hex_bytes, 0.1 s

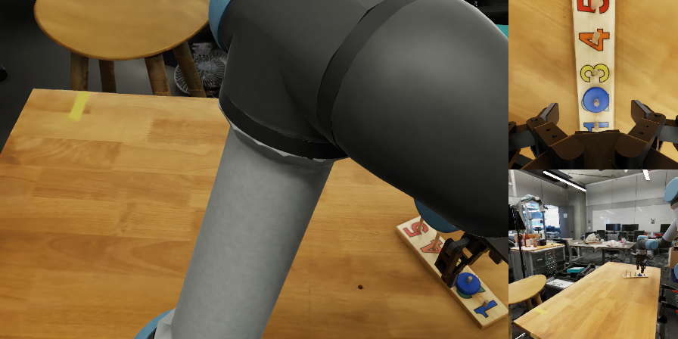R 332 807 575, 0 100 0, 88 0 47, 85. Camera 865, 0 72 70, 100 0 0

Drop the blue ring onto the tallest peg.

8007FD804800800800003
